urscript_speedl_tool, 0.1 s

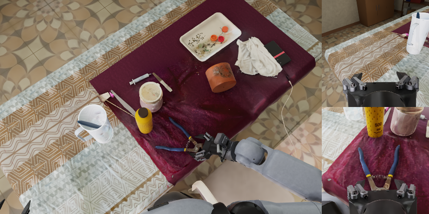R 136 1129 265, -58 77 28, 44 0 90, 78. L -501 977 31, 4 59 80, 100 0 -4, 90. Camera 1158, 0 93 37, 100 0 0

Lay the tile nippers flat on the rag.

speedl(in_tool([-0.012, 0.001, 0.014, 0.00, 0.00, 0.00]), a=5) # right
rq_move(33) # right
speedl(in_tool([0.000, 0.000, 0.000, 0.00, 0.00, 0.00]), a=5) # left
rq_move(0) # left
